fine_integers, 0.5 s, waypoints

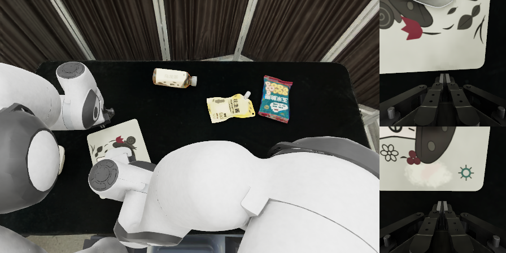R 221 173 31, 0 -2 -100, 41 -91 1, 2. L 469 353 25, -6 10 -99, -40 91 12, 2. Camera 148 -11 845, 37 2 -93, 5 -100 0
22060,17305,3075,30548,6635,-122,233,46878,35268,2517,6340,-30291,-1759,154

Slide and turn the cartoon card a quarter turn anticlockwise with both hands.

22647,17976,2207,30735,6605,7,223,47169,35263,2101,6431,-30488,-1560,0
